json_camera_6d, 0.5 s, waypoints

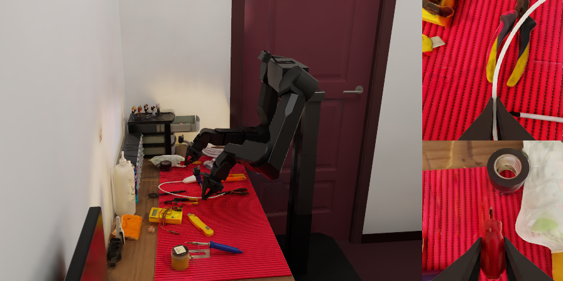R -121 109 2057, -56 79 26, -5 -34 94, 26. L -29 240 1754, -49 86 14, -29 -31 90, 3. Camera 862, 0 -94 -34
{"right": {"position": [-0.121, 0.109, 2.057], "rotation": [-0.828, -0.511, -0.230, -0.048, -0.344, 0.938], "gripper": 0.026}, "left": {"position": [-0.029, 0.240, 1.754], "rotation": [-0.823, -0.402, -0.401, -0.288, -0.315, 0.905], "gripper": 0.003}}

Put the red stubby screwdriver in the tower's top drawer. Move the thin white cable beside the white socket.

{"right": {"position": [-0.084, -0.029, 2.071], "rotation": [-0.731, -0.649, -0.210, 0.032, -0.340, 0.940], "gripper": 0.000}, "left": {"position": [-0.055, 0.187, 1.799], "rotation": [-0.818, -0.476, -0.322, -0.175, -0.328, 0.928], "gripper": 0.000}}
